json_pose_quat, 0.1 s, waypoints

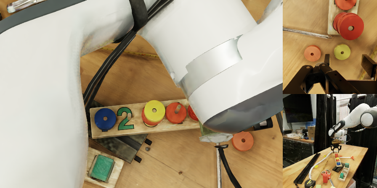R 685 -150 63, -1 0 -100, 65 76 -1, 53. Camera 461 -134 677, 20 17 -96, 64 -76 0
{"arm": {"position": [0.685, -0.150, 0.063], "rotation": [0.005, -0.347, -0.938, 0.002], "gripper": 0.053}}

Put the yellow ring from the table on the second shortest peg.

{"arm": {"position": [0.691, -0.154, 0.056], "rotation": [0.008, -0.342, -0.940, 0.001]}}
